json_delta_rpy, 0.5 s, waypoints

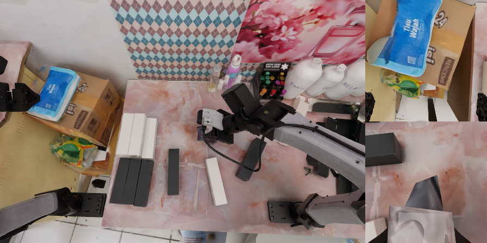R 252 -75 121, 1 58 -82, 100 -7 -5, 28. L 278 453 300, 46 1 -89, 3 -100 0, 94. Camera 59 -1 725, 36 2 -93, 3 -100 -1

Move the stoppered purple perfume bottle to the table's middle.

{"right": {"position": {"x": 4.1, "y": -43.7, "z": -27.4}, "rotation": {"roll": 5.9, "pitch": -5.9, "yaw": 9.3}, "grip": 0.26}}
